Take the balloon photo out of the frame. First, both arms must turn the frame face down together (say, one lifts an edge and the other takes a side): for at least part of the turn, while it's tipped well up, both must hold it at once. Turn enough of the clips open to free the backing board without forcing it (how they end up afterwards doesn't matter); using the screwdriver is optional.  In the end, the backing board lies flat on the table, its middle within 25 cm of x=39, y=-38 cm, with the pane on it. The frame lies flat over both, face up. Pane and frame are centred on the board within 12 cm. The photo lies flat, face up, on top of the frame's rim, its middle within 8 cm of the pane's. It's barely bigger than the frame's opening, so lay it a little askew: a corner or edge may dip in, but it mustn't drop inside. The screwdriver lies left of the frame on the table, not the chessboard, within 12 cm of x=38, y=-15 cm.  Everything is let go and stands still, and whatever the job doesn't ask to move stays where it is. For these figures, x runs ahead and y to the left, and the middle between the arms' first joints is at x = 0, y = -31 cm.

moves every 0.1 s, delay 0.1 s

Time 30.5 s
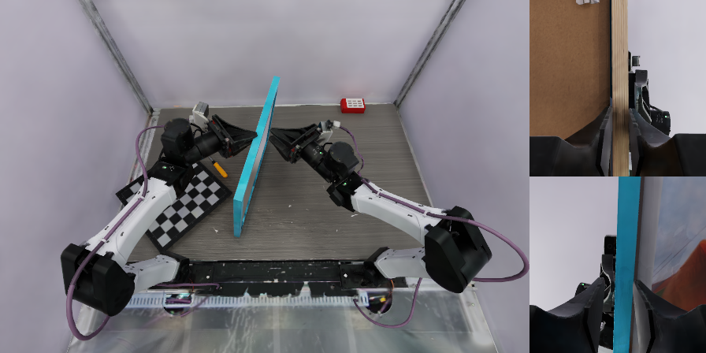C561 R512632356432488572494599510027 L490632355579510560516401496015

R595564493487504456500 L510527512498487519490
R593572492482505452500 L520531511500486524490
R590582494476506449500 L532534509501487529490
R591582492474507449500 L539537509502488532490
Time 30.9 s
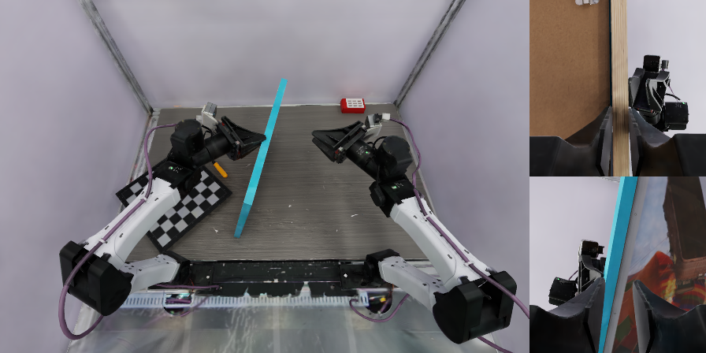C561 R535634355436505577526595515027 L499633352577516561526404493015

R595580493476508446500 L541541509503488534490
R599578493478509445500 L541544509504488534490
R598574498481509444500 L537548510505488534490
R595573500483509445500 L534551511505488534490
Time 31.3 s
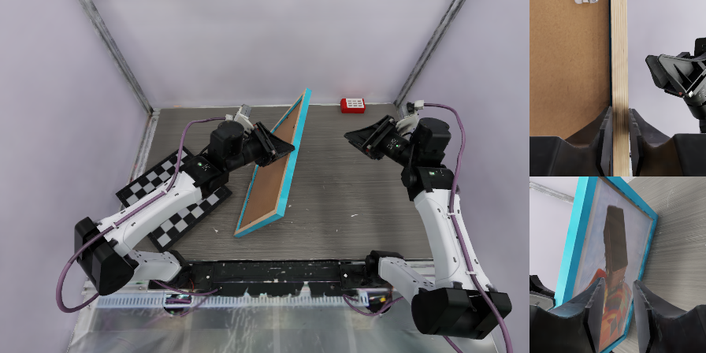C561 R564643360457535583573568509027 L521642347573533560550414487015

R593571502484511447500 L531554512506488534490
R595567504486514448500 L529557512506488534490
R588568501484514454500 L524559513507487534490
R582569497482515459500 L522559513507487534490
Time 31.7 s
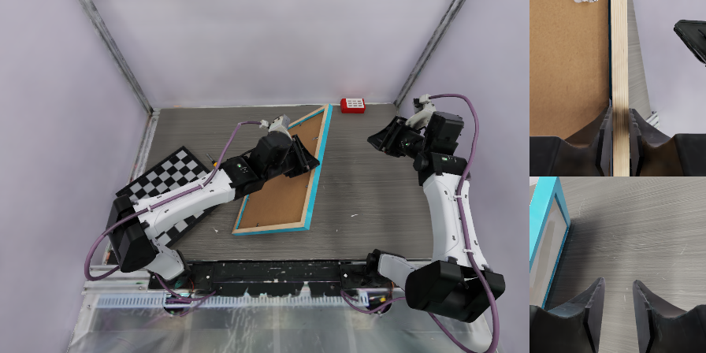C561 R583653366479547586594533505027 L536654343566546560567428481015

R569571491480514468500 L517559515508487533490
R558575483478514475500 L514557516509487532490
R545569477477513483500 L509557516509487532490
R536560474478512488500 L507555517510487531490
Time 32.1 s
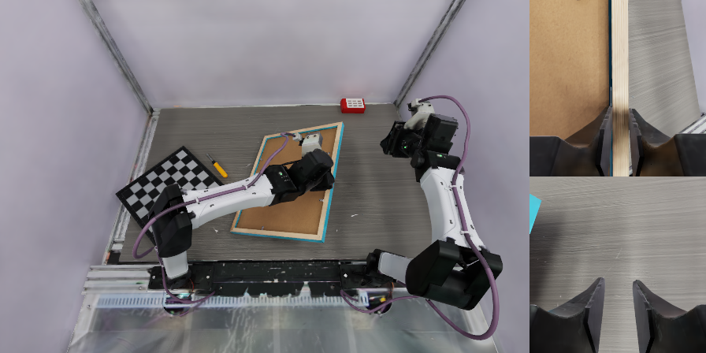C561 R595664369497554584600508499027 L548673340552559562584450477015

R529548474481511493500 L505553517511487530490
R524542473482510496500 L503552516512488529490
R521540473482510498500 L501548517512489527490
R520539473482510499500 L499544517513490525490
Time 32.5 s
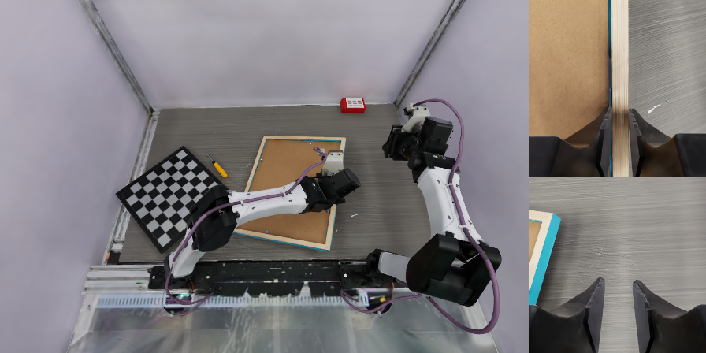C561 R597666370500555583600502498027 L556693339536568564593474475015

R520539473482511499500 L497535518513491521490
R520539473482511499500 L497528519513491518490
R517537473483509500500 L497518519512491513490
R510530476485507501500 L498511520512492510490
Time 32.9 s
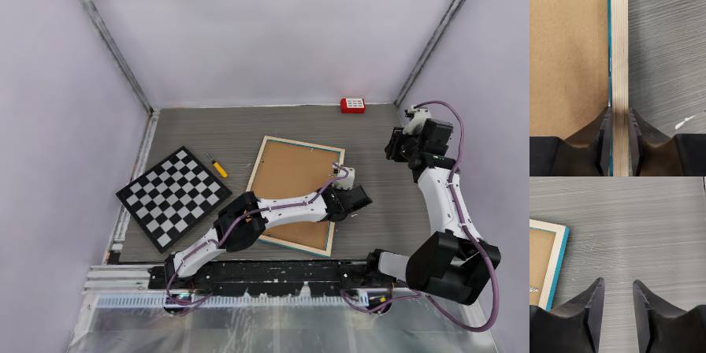C561 R601671367506560580600500492027 L559708339523570567596492475015

R503520481489504501500 L497502519511492507490
R499512487492502501500 L496502518510493506490
R497508491495500501500 L493502517510493506490
R496505494497499502500 L490502515510493506490
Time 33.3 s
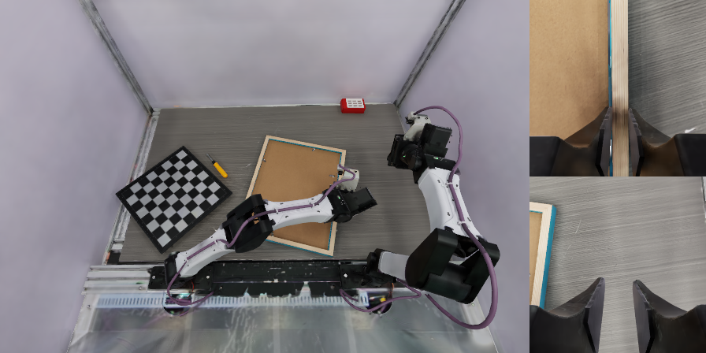C561 R603675363509566574599499488027 L561709340522570568597493475015

R496502497 L485504513509493508490
R497500500 L480506512508493511490
R498498501 L490494515510493506523
R498497502 L499481519512493500523
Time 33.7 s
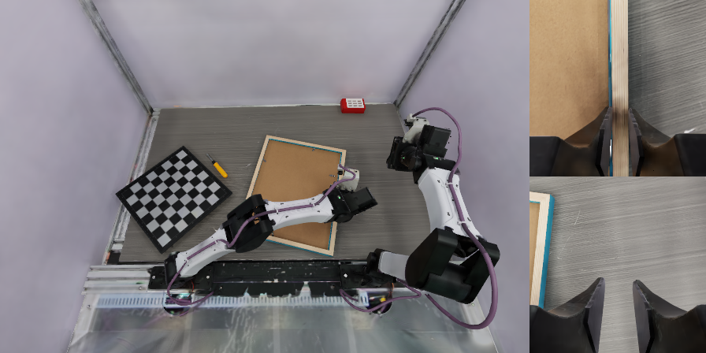C561 R603676362509568573599500488027 L561709340522570568597493475016

R498497502 L507453522516492490521
R498498502 L512428524519491481500
R499497502 L493431518518491486500
R499498502 L475434510517492490500
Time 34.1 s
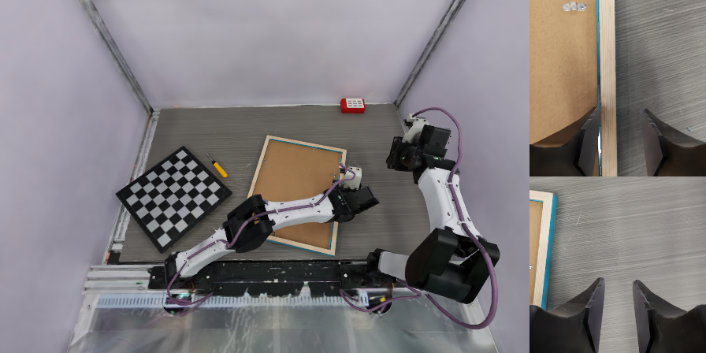C561 R602676362508568573599501489027 L565701341531562572595482475037

R500498502 L471446509515491495500
R501498501 L476462513513491499500
R501498501 L485477517511491502500
R501498501 L483491516510491506500
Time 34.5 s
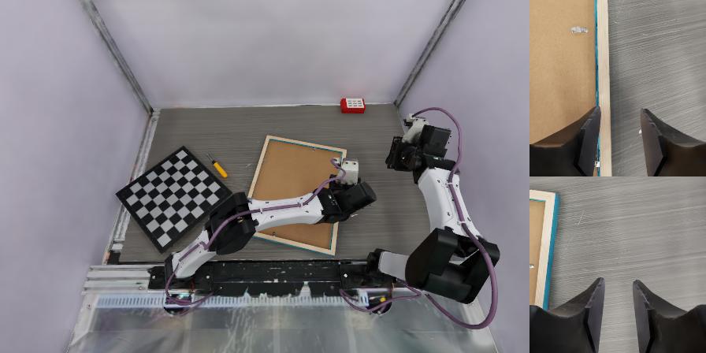C561 R602676362507568573599501489027 L563691340536557574593475474037

R501498501 L481493516509491507500
R501498501 L481493516509491507500
R501498501 L482494514508492507500
R501498501 L483495513507493506500
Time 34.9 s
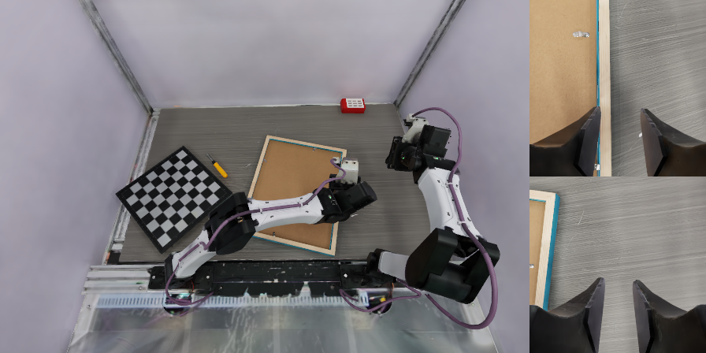C561 R602676362507568573599501489027 L562690341533555576594477476037

R501498501 L486495511506494505500
L489495509505495504500
L492496507504496502500
L495497505502497501500
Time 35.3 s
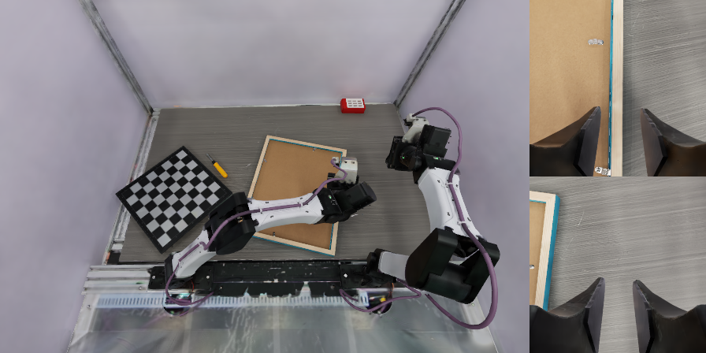C561 R602676362507567573599501489027 L559690343527553580596483479037

L498497503
L499498501
L501498501
L501498501
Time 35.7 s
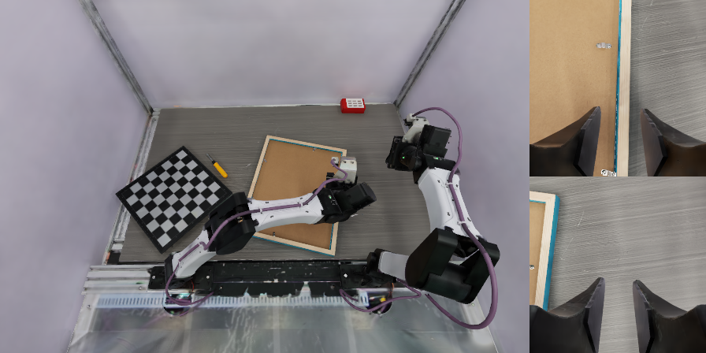C561 R602676362507567573599501489027 L558690343526552581597484480037

L502498501
L502498500
L502498499
L502498499
L502498500
L502498500
L502498500
R493503497495481490500 L478505481483503508489
R485507494489462481500 L454513463466507517489
R476509500486450477500 L436511454459508519492
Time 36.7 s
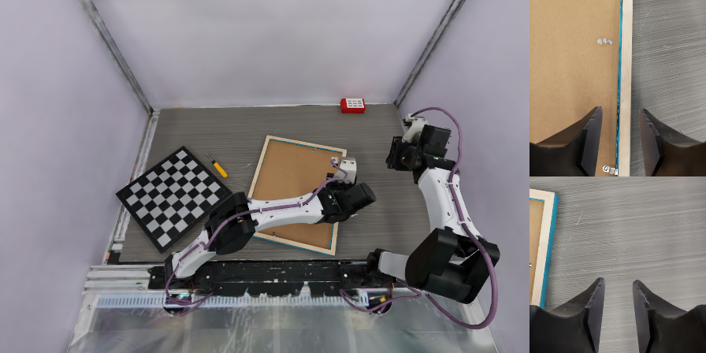C561 R602675362503569572599490505027 L553692338524566571597489478027

R469512507485446476500 L425505455459506516500
R458519512484444478500 L418509453462505514500
R452524512483444478500 L412521448463506516500
R448527513483443479500 L410532444462507519500
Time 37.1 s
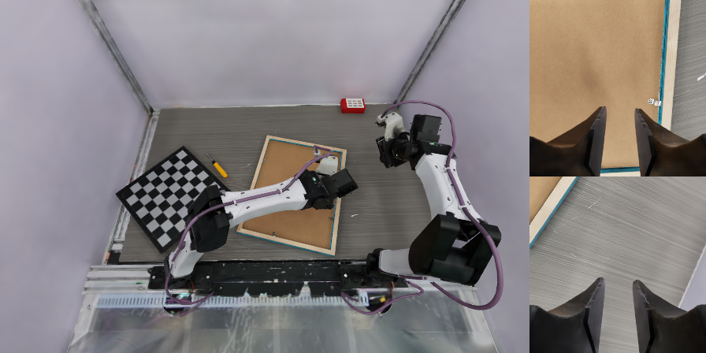C561 R593677368488577562583473549027 L533689329519585549597491478027

R446528513482443479500 L411535444461508520500
R444531512481443478500 L429535459466506515500
R444533510480443478500 L446533473471504511500
R447534507479443477500 L462528480479503508500
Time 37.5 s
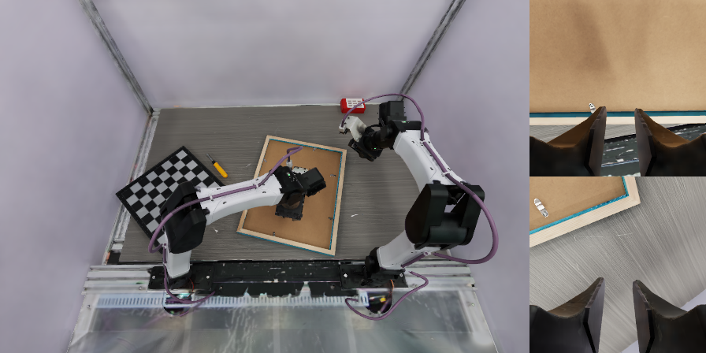C561 R573684378475589538530469590027 L510697319507598518598497479027

R452534505478443476500 L469526480484503507500
R458534502478443475500 L477520480489504506500
R461533498477443474500 L484513485492503505500
R464532499479444475500 L492506490495503502500
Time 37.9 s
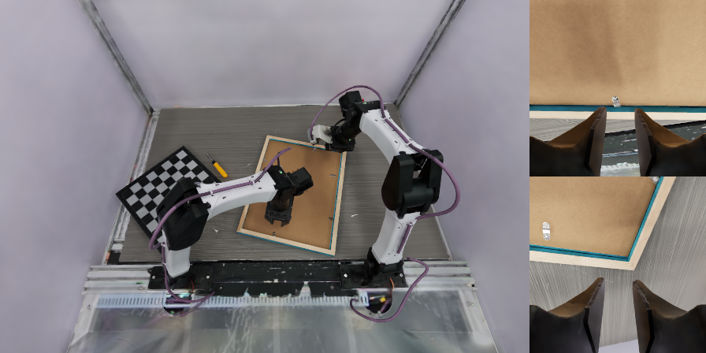C561 R557692387482597515472480594027 L505702316503599510598499479027

R467529502480446475500 L493505491496503502500
R469526509487456479500 L493505491496503502500
R471524516493465483500 L493505491496503502500
R481523505493478488500 L493505493496502502500
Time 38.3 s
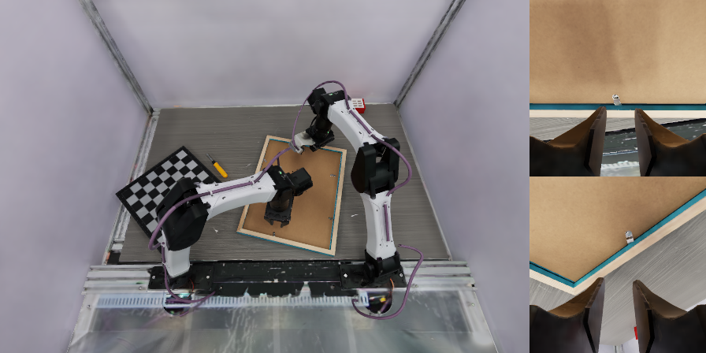C561 R545697397493599508436490576027 L505702316503600509597499477027

R489523497492487491500 L494504495497501502500
R498520486490493492500 L496503497
R502516482490496493500 L498502499
R502512481491497494500 L498501499
